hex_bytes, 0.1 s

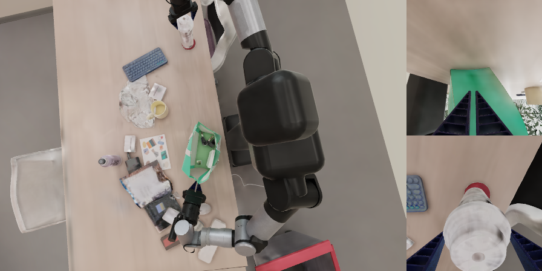R -99 904 698, -1 100 2, 86 0 51, 92. L -31 1020 -161, 16 74 65, -97 0 24, 10. Camera 1094, 0 100 10, 100 0 0

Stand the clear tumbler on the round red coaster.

7FD80182480080080080F800800800800800800EA7
